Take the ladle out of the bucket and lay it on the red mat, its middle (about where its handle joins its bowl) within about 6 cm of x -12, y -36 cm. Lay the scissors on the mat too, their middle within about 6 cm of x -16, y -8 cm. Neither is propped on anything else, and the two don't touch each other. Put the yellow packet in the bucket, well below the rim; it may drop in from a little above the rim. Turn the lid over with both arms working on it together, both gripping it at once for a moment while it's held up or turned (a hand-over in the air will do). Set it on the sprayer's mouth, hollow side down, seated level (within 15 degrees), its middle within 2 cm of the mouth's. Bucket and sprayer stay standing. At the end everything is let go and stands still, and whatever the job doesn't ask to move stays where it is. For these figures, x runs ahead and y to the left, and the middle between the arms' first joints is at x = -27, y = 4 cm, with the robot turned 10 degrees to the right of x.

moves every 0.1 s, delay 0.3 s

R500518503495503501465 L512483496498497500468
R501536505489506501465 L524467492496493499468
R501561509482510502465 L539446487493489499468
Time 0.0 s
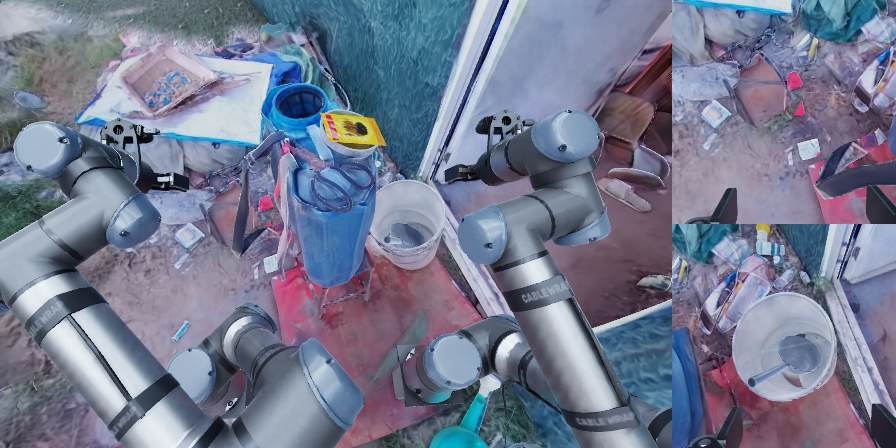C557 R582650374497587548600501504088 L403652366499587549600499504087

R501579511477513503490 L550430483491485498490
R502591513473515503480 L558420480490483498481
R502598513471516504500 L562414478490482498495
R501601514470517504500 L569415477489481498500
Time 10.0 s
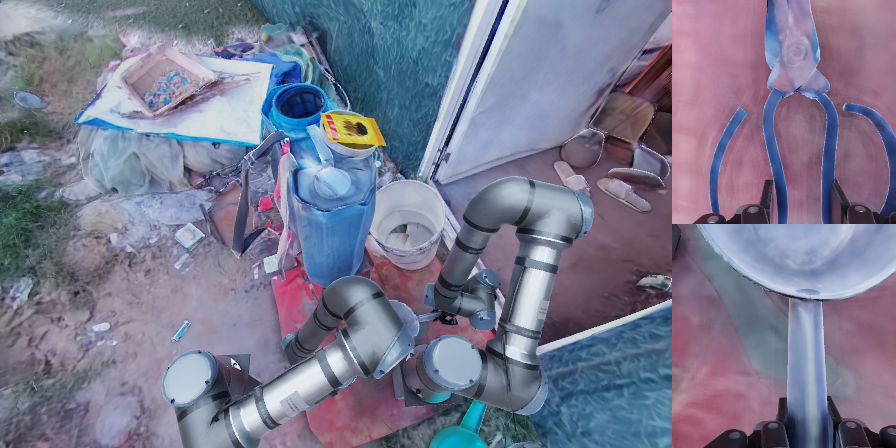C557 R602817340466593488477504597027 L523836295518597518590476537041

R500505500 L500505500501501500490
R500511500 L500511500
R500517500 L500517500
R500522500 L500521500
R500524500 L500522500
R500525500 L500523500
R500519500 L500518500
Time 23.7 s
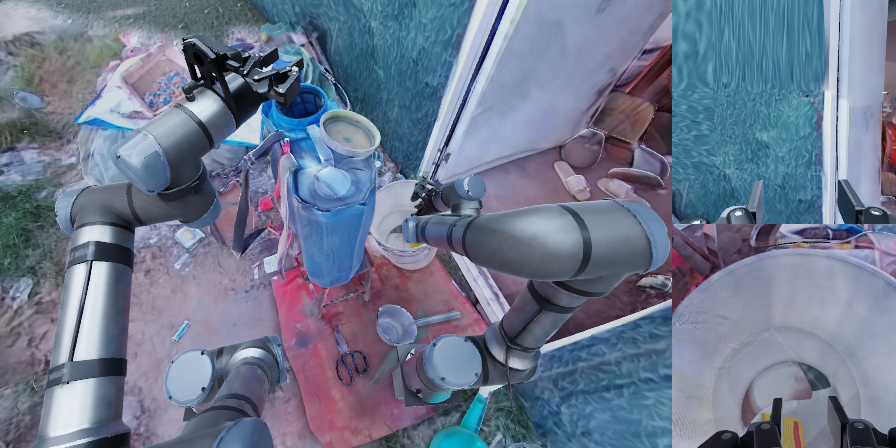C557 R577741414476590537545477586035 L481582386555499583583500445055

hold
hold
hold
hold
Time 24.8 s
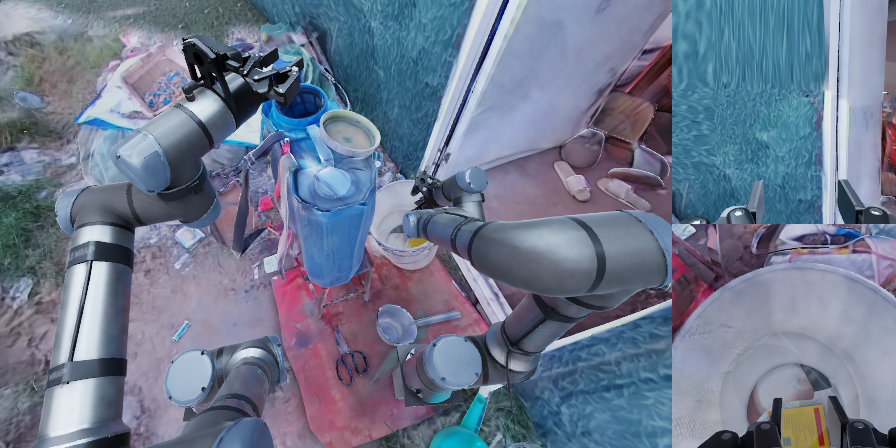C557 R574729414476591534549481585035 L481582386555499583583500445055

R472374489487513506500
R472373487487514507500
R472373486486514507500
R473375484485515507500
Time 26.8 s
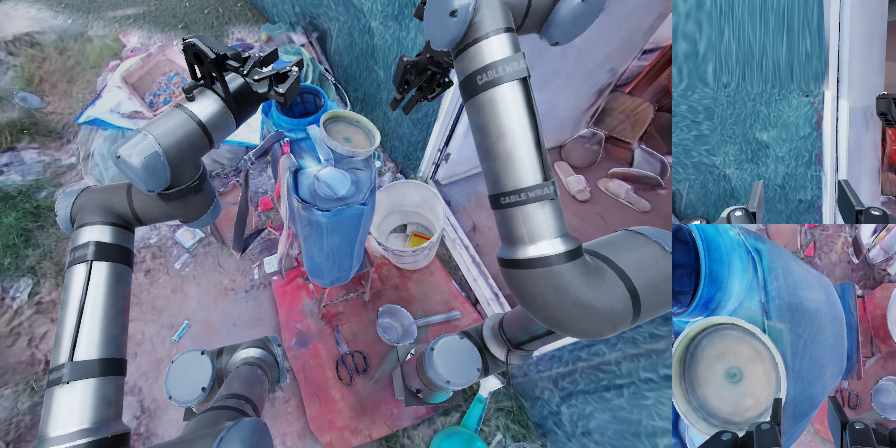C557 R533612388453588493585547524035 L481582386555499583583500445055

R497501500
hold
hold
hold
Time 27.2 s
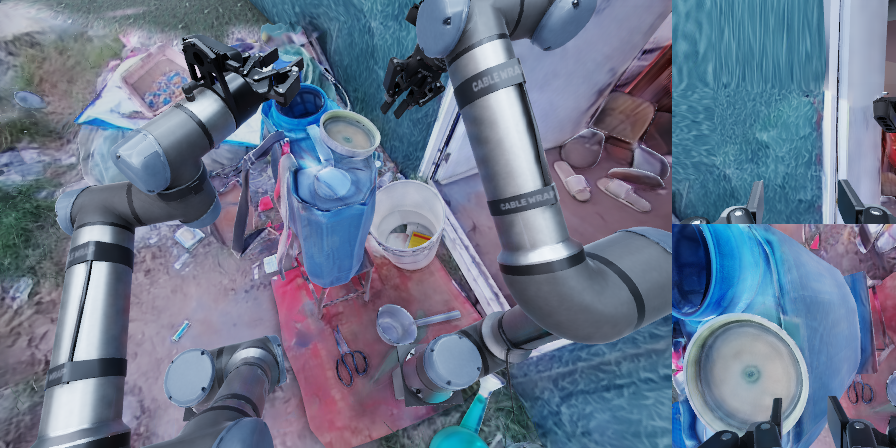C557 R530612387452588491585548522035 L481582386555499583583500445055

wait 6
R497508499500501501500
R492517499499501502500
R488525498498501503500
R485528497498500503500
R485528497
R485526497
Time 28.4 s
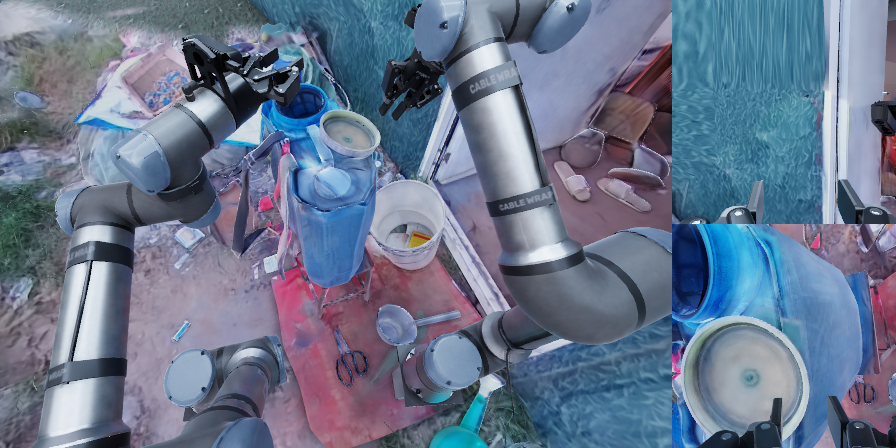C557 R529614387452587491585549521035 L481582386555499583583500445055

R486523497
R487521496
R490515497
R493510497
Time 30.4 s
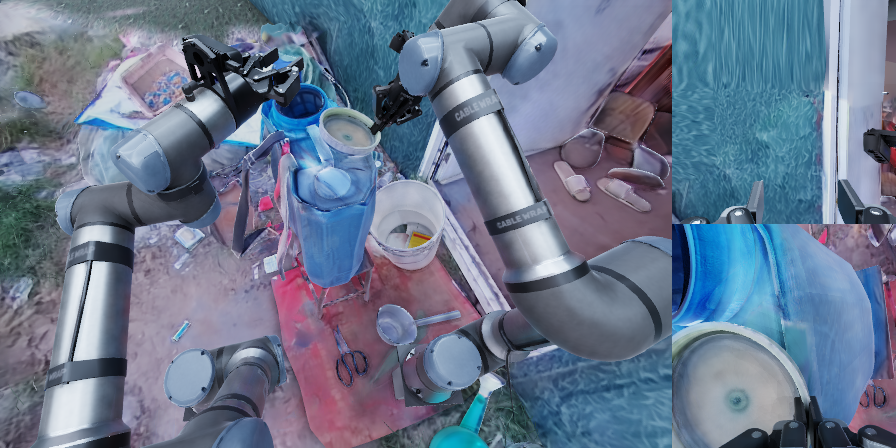C557 R524622386450586490584551521006 L481582386555499583583500445055

R485462538538490518495
R481466540541489520495
R479468541543489521495
R478468541544489521495
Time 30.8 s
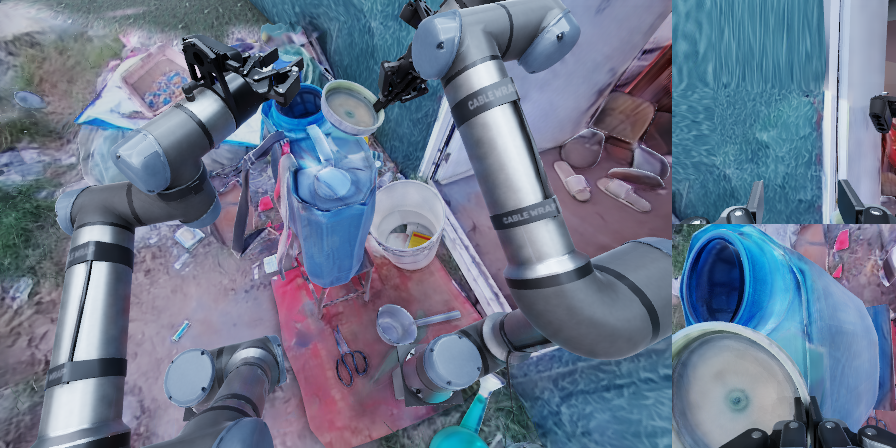C557 R523610393441580505576554536006 L481582386555499583583500445055

R478467540544489521495
R478466539544489521495
R478464537544489521495
R478464536544489521495
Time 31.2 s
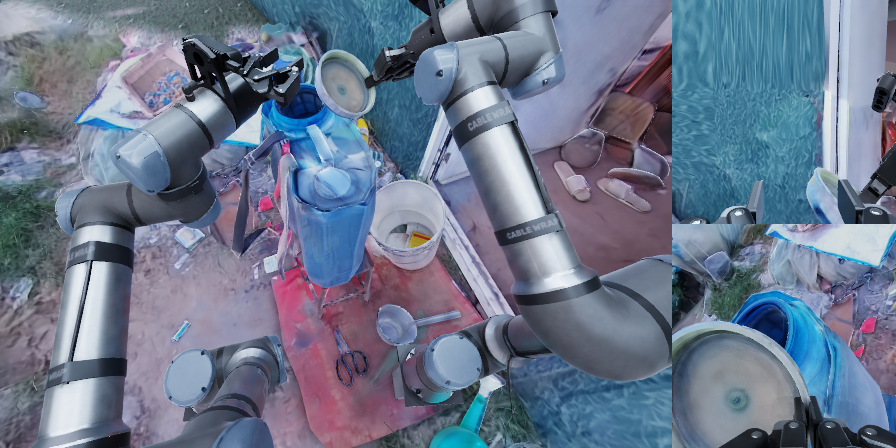C557 R517602404426563525562549561006 L481582386555499583583500445055

R478463535544488521495
R479463534544488521495
R480463531543489520495
R481464529542489520495
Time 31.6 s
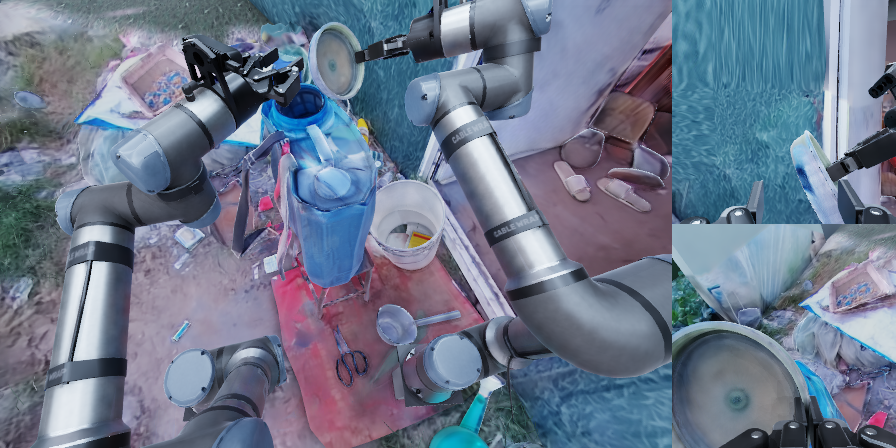C557 R511593413414537536548532582006 L481582386555499583583500445055

R486474521532492515495
R491483514522495510495
R496492507512497505495
R498497504506499503495
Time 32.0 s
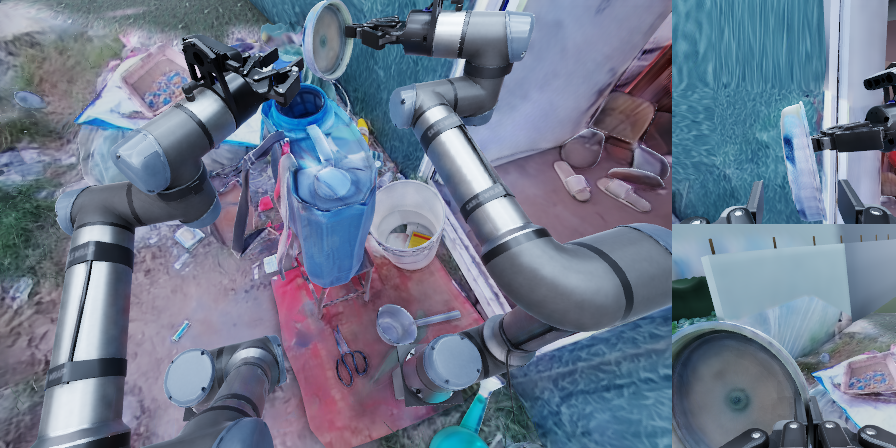C557 R506583421407508536536509593006 L481582386555499583583500445055

R500499502
R500499502
hold
hold
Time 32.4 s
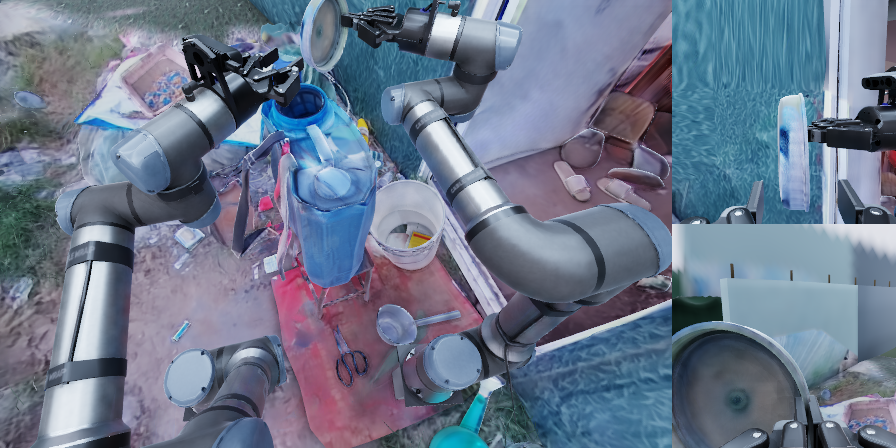C557 R505581422406500534534501594006 L481582386555499583583500445055

hold
hold
hold
L507500511500498501500
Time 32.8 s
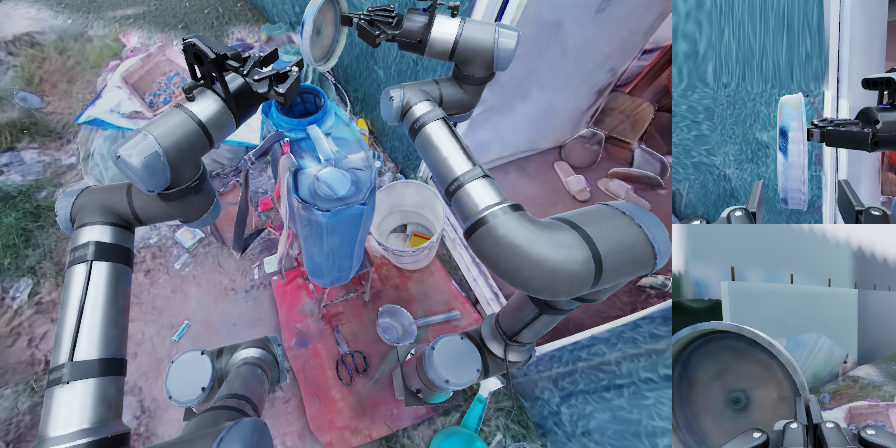C557 R505581423406499534534500594006 L481582386555499583583500445055

L513500522501496502500
L518500530501495502500
L521499535502495502500
L522499536501496501500
L521499535501497501500
L516499526
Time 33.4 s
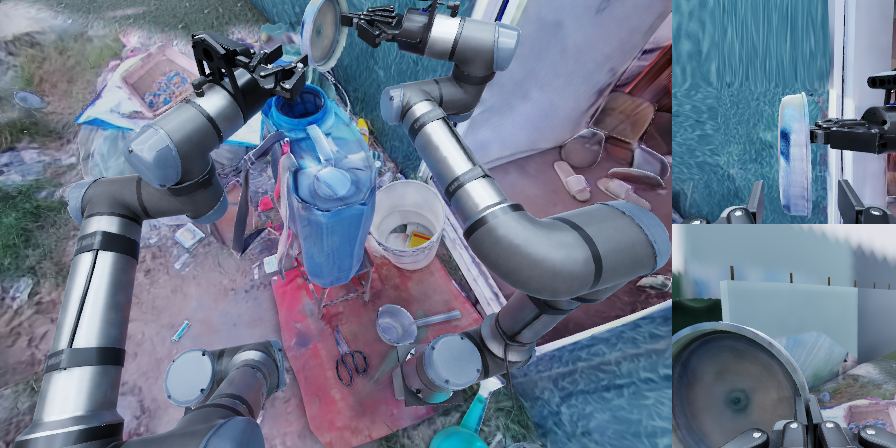C557 R505581423406500534534501594006 L483582391553500585585501447055

L511499517
L507499509501500500460
L504499504500500500460
L502499502500500500460
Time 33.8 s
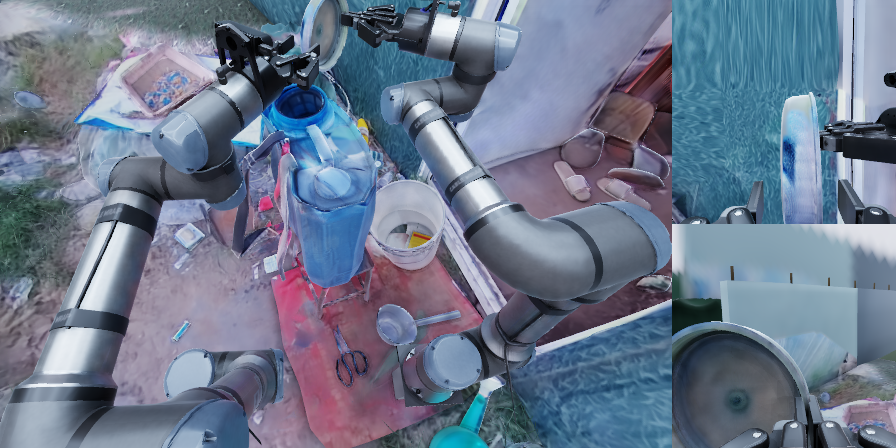C557 R505581423406500534534500594006 L488582399551500586586502449055

hold
L499500499500500500460
L499500498500500500470
L499500498500500500470
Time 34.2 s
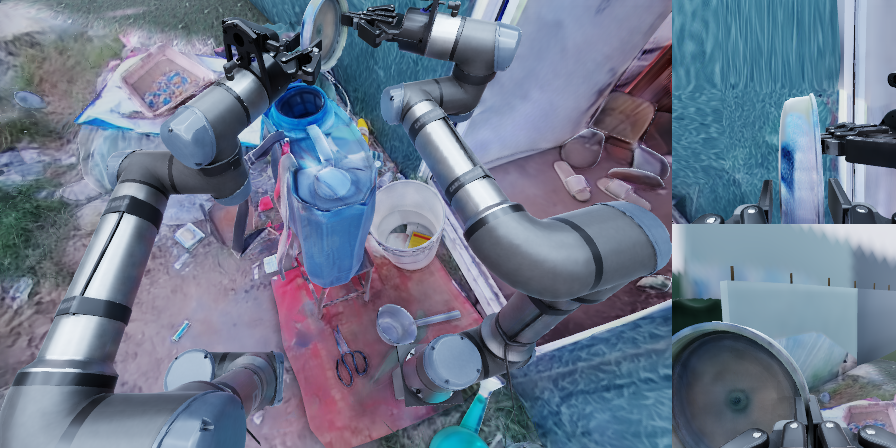C557 R505581423406500534534500594006 L489582401550499586586502450030

L499500498500500500470
hold
hold
hold
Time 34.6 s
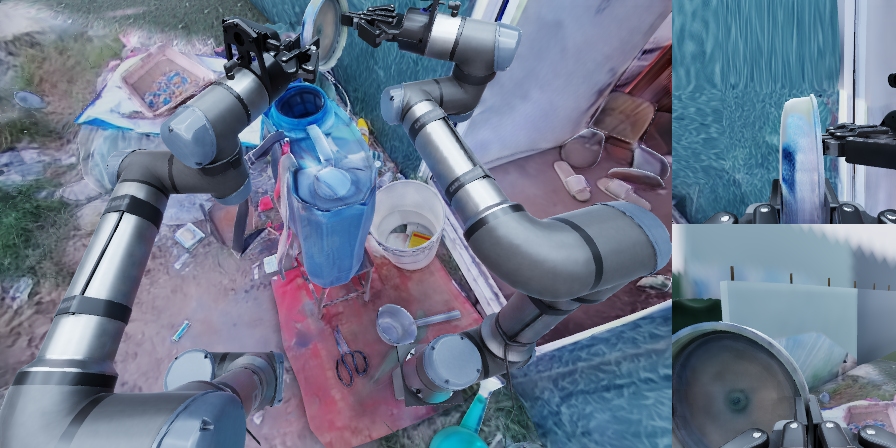C557 R505581422406499534534500594006 L489582401550499586586502450030

hold
R501501502
R501501502500500499529
R501501502500500499529
R503501501500500499529
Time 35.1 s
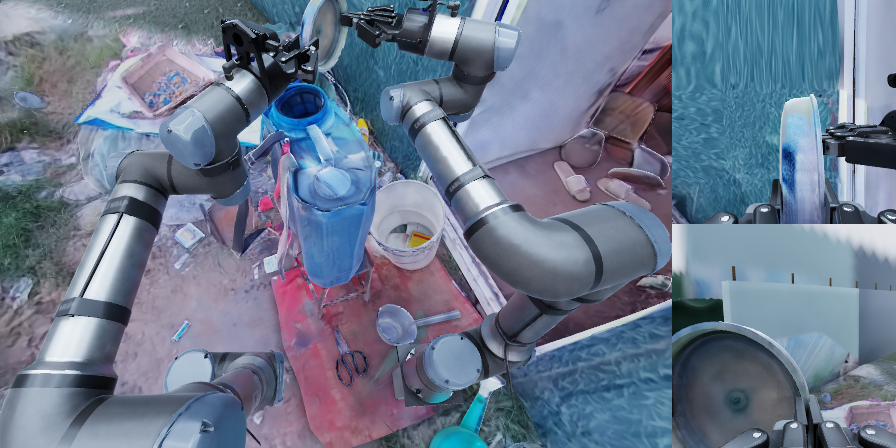C557 R505581422406499533533500594006 L489582400550499586586502450030

R504500500500500500529
R516500495500500500515
R528500490
R540500487500502500500 L496505501505502510490
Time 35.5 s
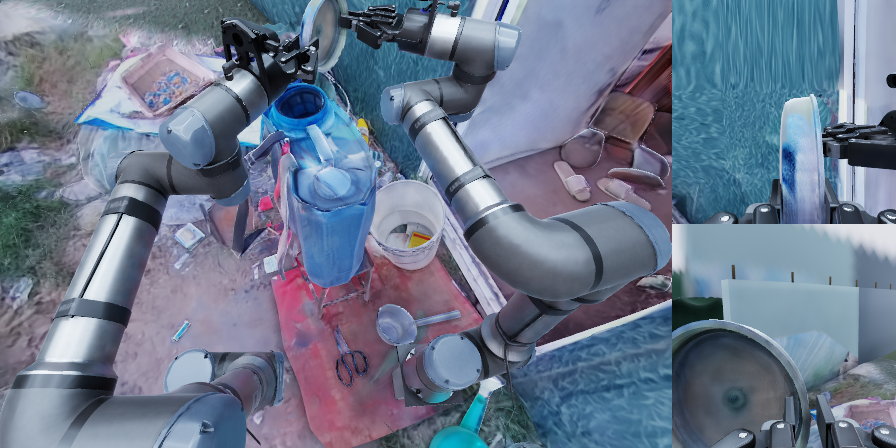C557 R505581422406500533533500594035 L489582400550499586586502450030

R547499485500503500500 L491510501510503519490
R555499486500508500540 L486516501516505531490
R560499488500513500540 L482519500520506539490
R564499491500519500540 L480522499523506544490
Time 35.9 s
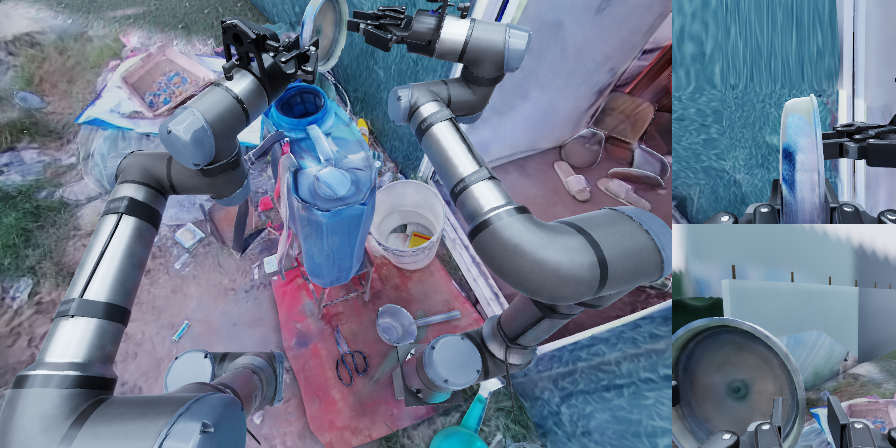C557 R512582420406500534534500594035 L488582400551500586586506449030

R566500494500524500540 L479523499524507547490
R551500497500520500538 L479524498525507549490
R535500498500514500522 L480525497525507550490
R521500499500508500514 L481525497525507550490
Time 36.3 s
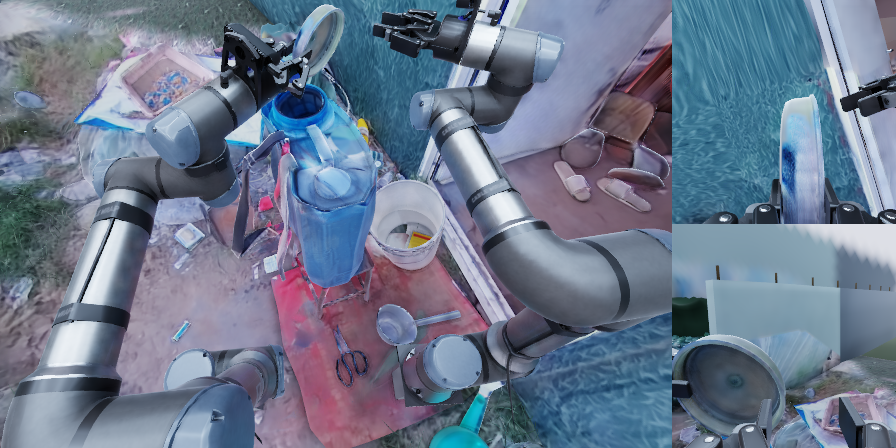C557 R526581418411500545545500589066 L484587401555503584575542449030

R511500499500504500513 L481526497525507550490
R505500500 L482526496525507550490
R503499500 L482527496526508550490
L483527496525508548490
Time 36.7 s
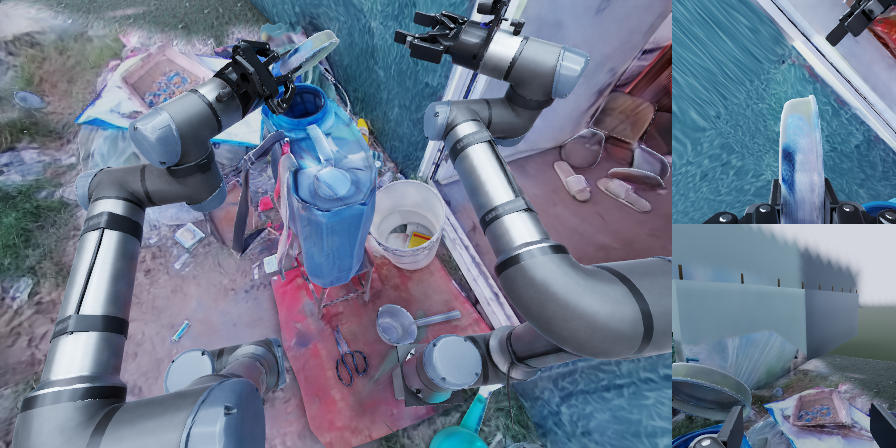C557 R534582418416500555555500584088 L479593400557509582547578458030

L484526495524507547490
L489520496518505535490
L493514497512504524490
L496508499507502513490
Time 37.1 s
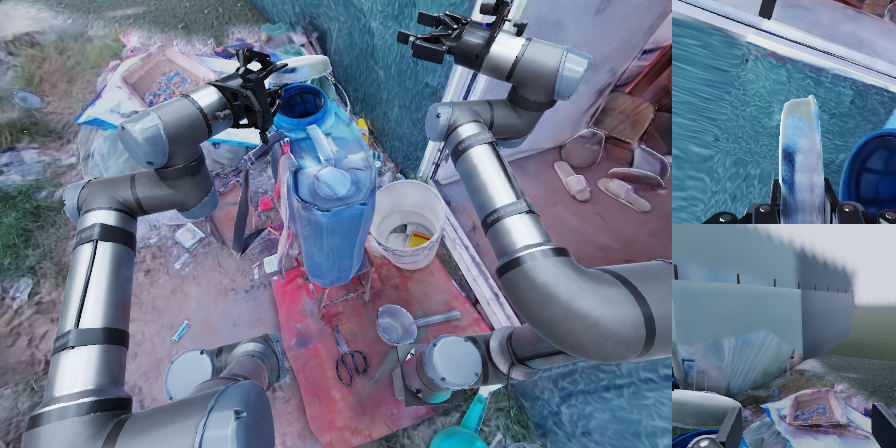C557 R535581418417500555555500583088 L475599399556516581508597475030

L497504500503501507490
L498502500501500503490
hold
hold
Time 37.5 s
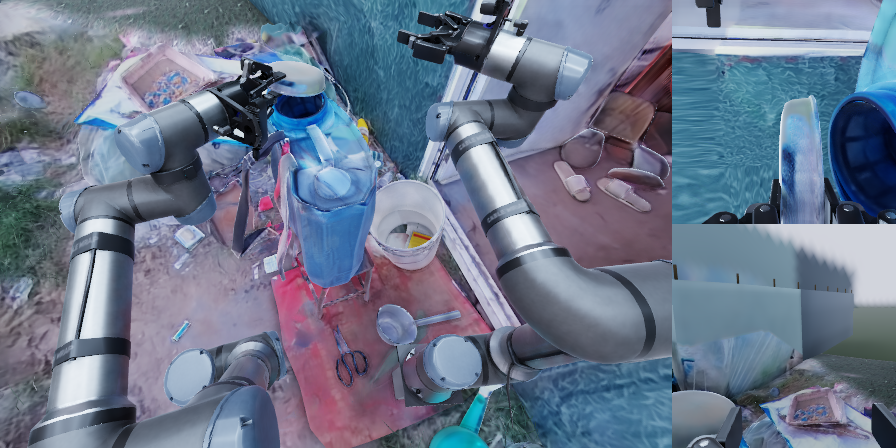C557 R535581418417500555555500583088 L474602398555519581489598485030

hold
hold
hold
hold
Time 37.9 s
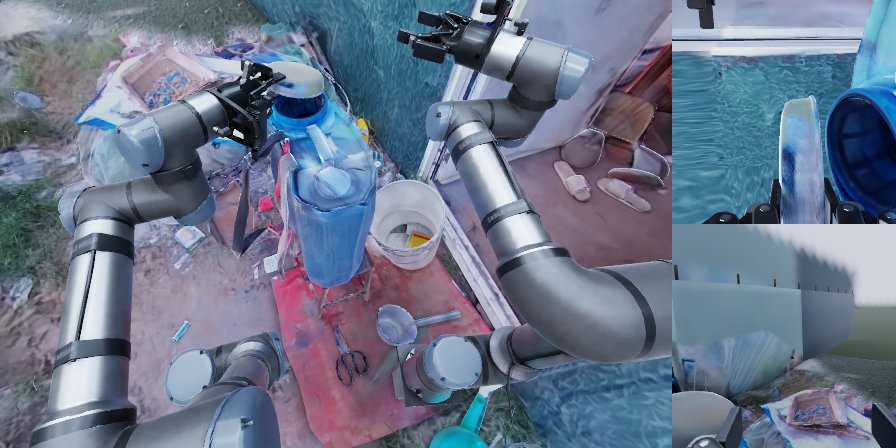C557 R535581418417500555555500583088 L473602398555520581486598486030

L503506500
L504512501500500499490
L506517501
L506521502
L505520502500501499490
L504519502
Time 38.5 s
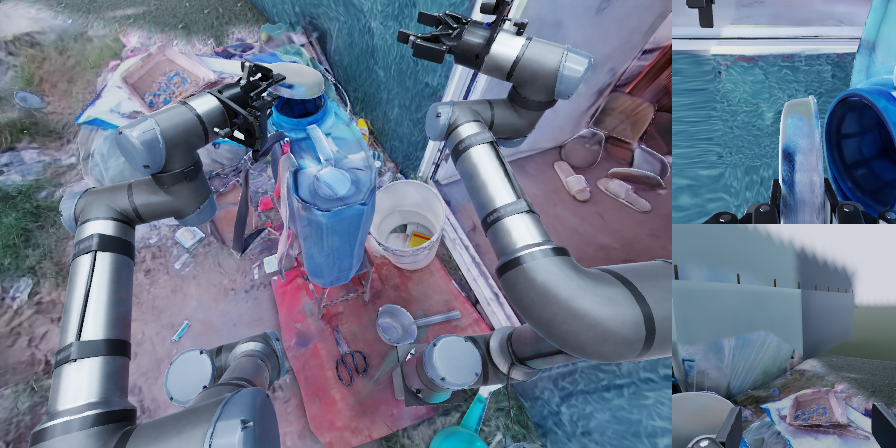C557 R535581418417500555555500583088 L474604398555519581487598485030

L503517501
L502516501
L502510501500500499514
L502505501500500500507
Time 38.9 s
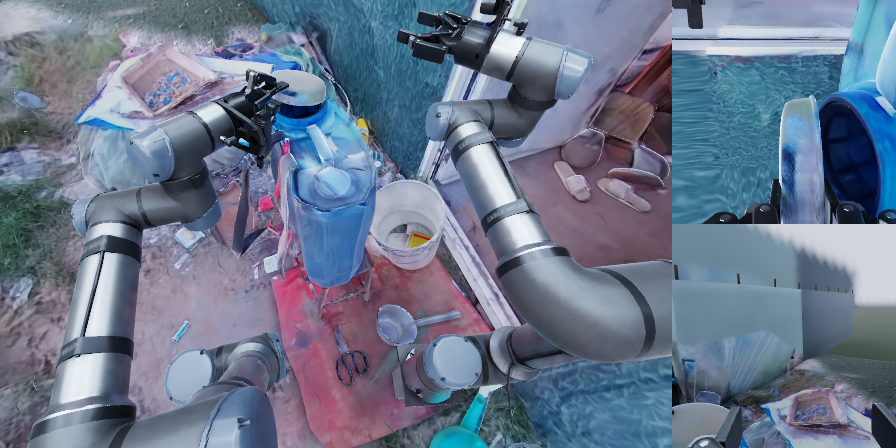C557 R535581418417500555555500583088 L475608399555519581488598485030

L501503501500500500507
L501502501500500500507
L501502501500500500505
hold
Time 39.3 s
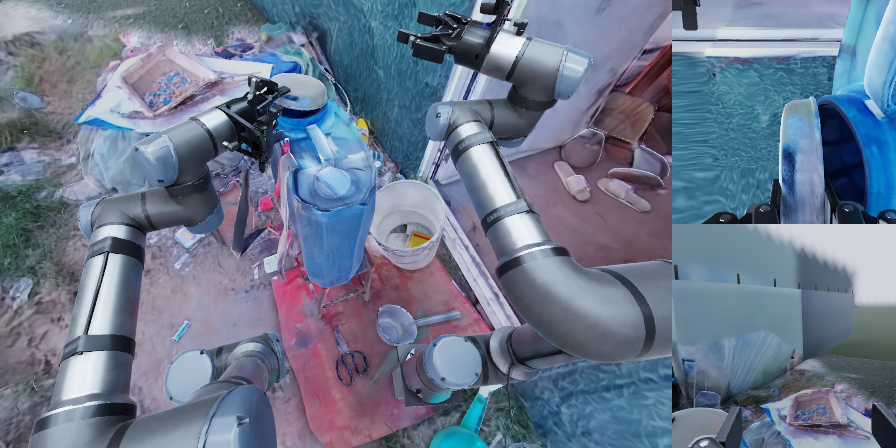C557 R535581418417500555555500583088 L475610399555519581488598486031

hold
hold
hold
hold
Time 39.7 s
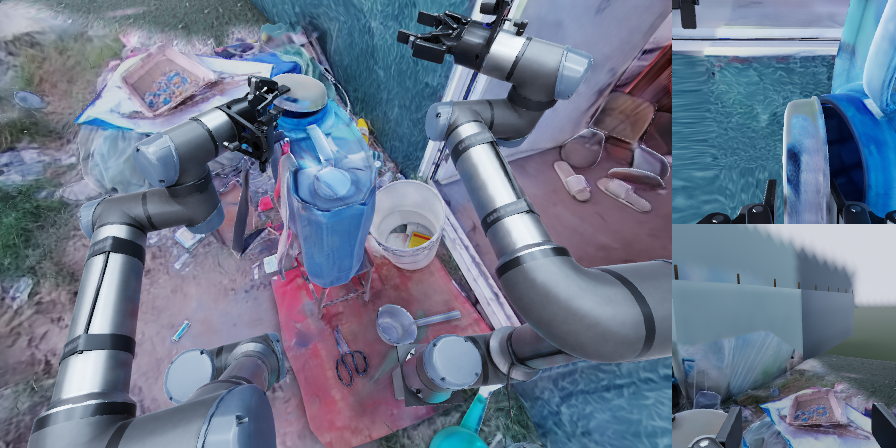C557 R535581418417500555555500583088 L475610399555519581488598486036

hold
L496500494
L492500489
L488500483
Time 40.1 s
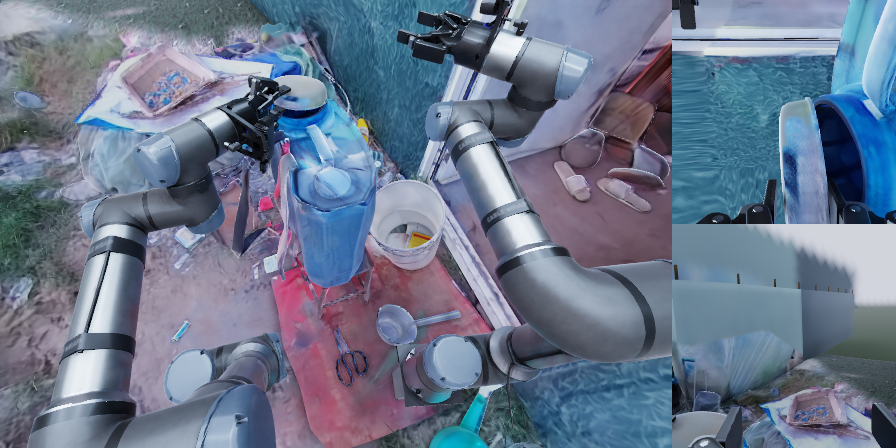C557 R535581418417500555555500583088 L475611399555519581488598486036

L485500479
L484493478
L483485478
L480468478
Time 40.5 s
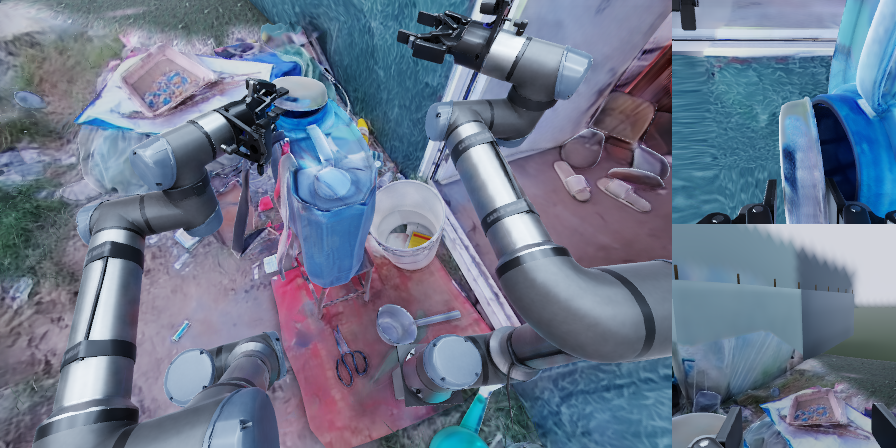C557 R535581418417500555555500583088 L474611397555519581488598486036

L478452478
L477440478500500500540
L476433478500500500540
L482447483500500500540
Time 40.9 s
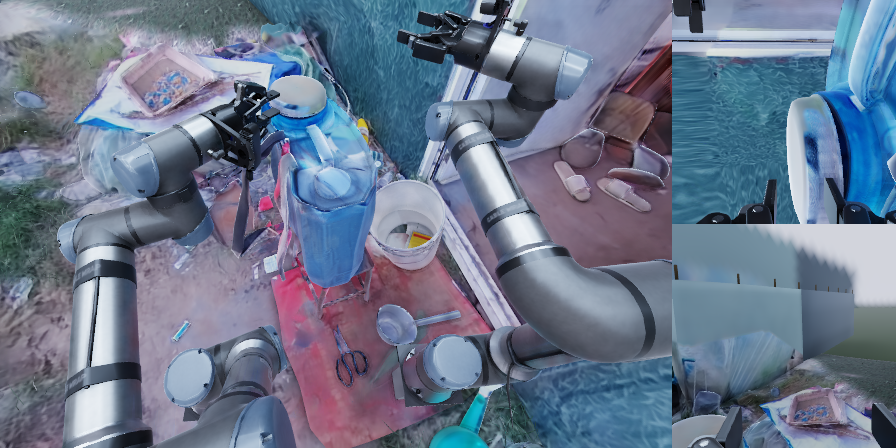C557 R535581418417500555555500583088 L469607391555519581488598485036

L488462488500500500540
L494477493500500500538
L497488496501500500524
L499493497501500500511
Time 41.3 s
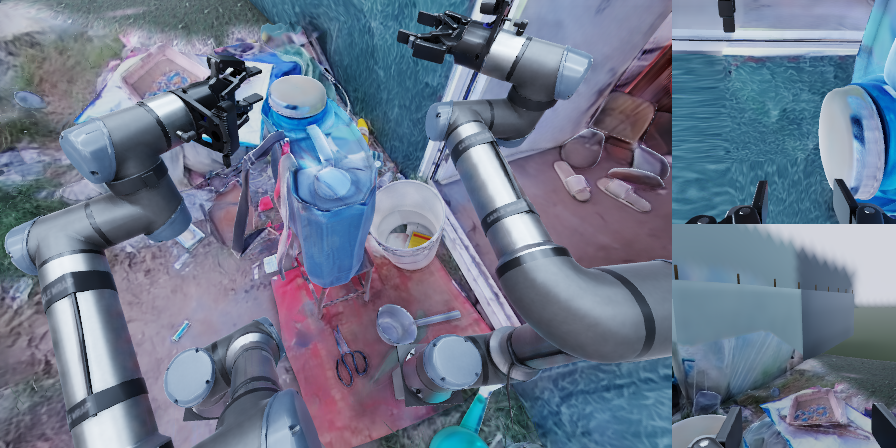C557 R535581418417500555555500583088 L464594387555519581488598485056

L500496498501500500511
L500497499
hold
hold
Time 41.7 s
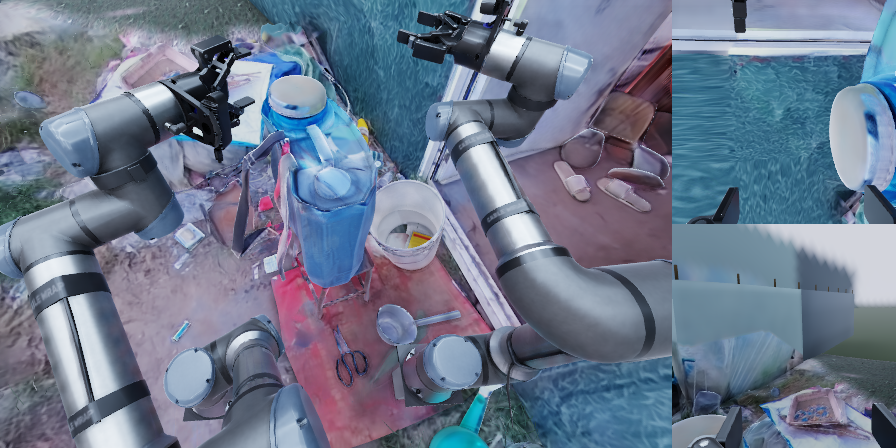C557 R535581418417500555555500583088 L463590386555519581488598485087

hold
hold
hold
hold
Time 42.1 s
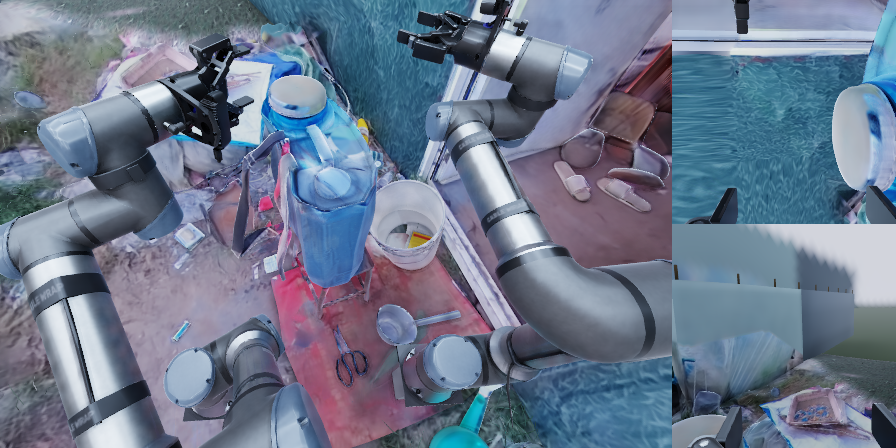C557 R535581418417500555555500583088 L463590386555518581488598486087

hold
hold
hold
hold
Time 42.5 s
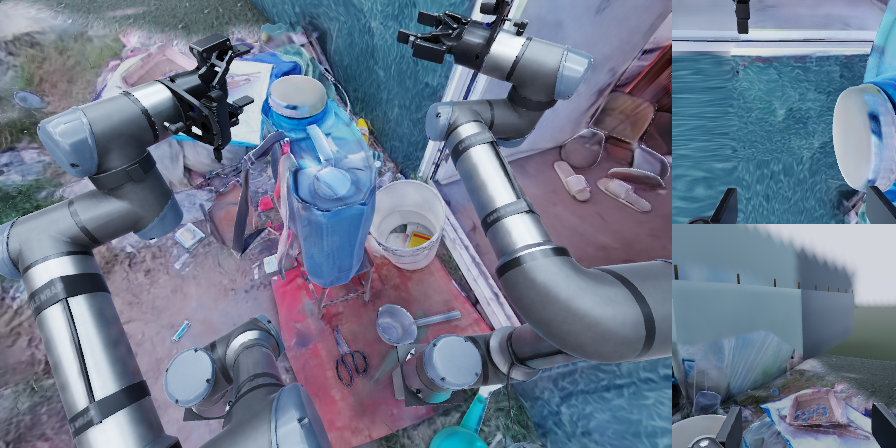C557 R535581418417500555555500583088 L463589386555518581488598486087

hold
hold
hold
hold
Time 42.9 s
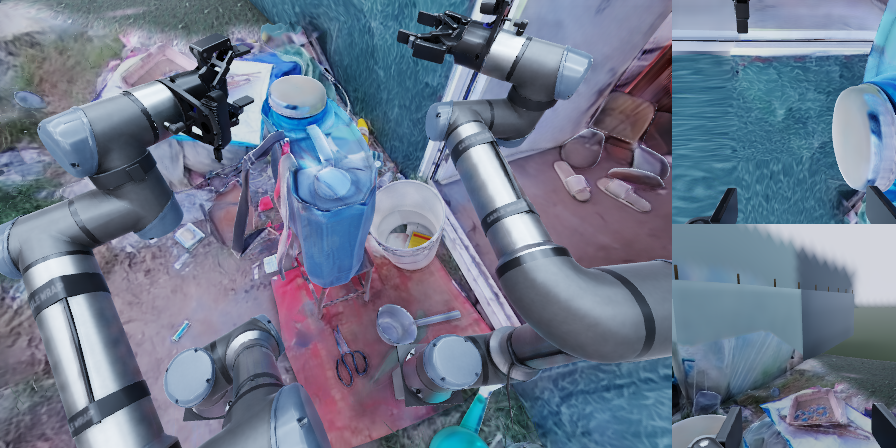C557 R535581418417500555555500583088 L463590386555518581488598486087

hold
hold
hold
hold
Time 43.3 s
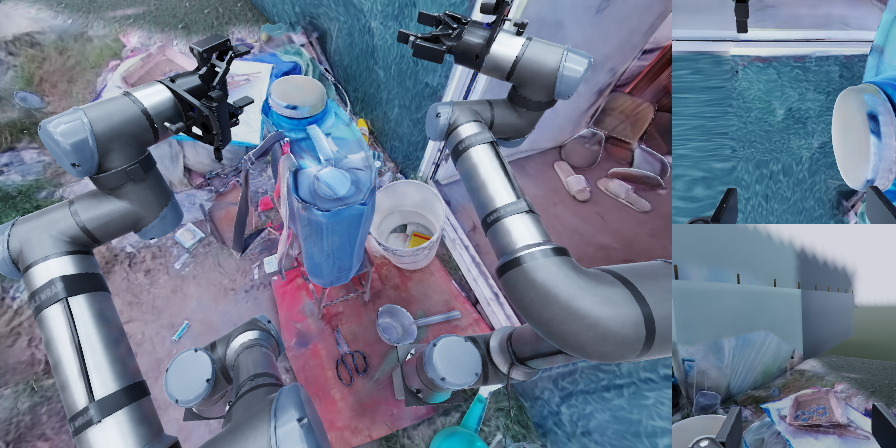C557 R535581418417500555555500583088 L463590386555518581488598486087

done
